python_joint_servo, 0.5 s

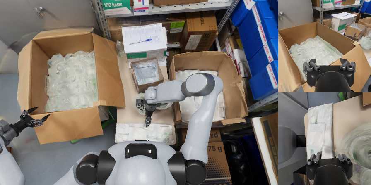R joints -130 -80 65 105 92 -31 -34, 254 -34 54, -39 10 -92, 92 0 -39, 42. L joints 126 -41 -110 -94 -38 25 75, 289 567 280, 69 -40 -60, -48 -88 4, 90. Camera 48 -5 1307, 33 2 -95, 1 -100 -2
right.servo_j([-2.261, -1.402, 1.127, 1.835, 1.601, -0.538, -0.590])
right.gripper.move(0.042)
left.servo_j([2.193, -0.713, -1.924, -1.644, -0.664, 0.430, 1.309])
left.gripper.move(0.090)

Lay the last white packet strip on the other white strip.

right.servo_j([-2.128, -1.329, 1.154, 1.922, 1.476, -0.536, -0.721])
right.gripper.move(0.043)
